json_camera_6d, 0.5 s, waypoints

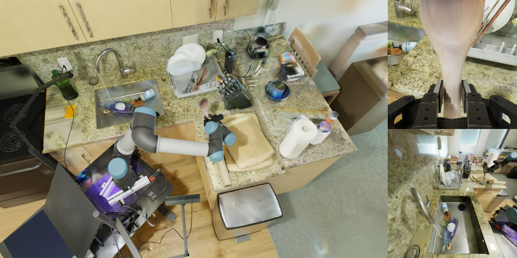R 94 -80 1642, -40 -49 77, 88 -46 16, 21. Camera 1592, 0 -51 -86
{"arm": {"position": [0.094, -0.080, 1.642], "rotation": [-0.275, -0.742, -0.612, 0.875, -0.456, 0.160], "gripper": 0.021}}

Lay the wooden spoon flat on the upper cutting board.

{"arm": {"position": [0.087, -0.161, 1.528], "rotation": [-0.282, -0.748, -0.601, 0.876, -0.457, 0.157], "gripper": 0.000}}
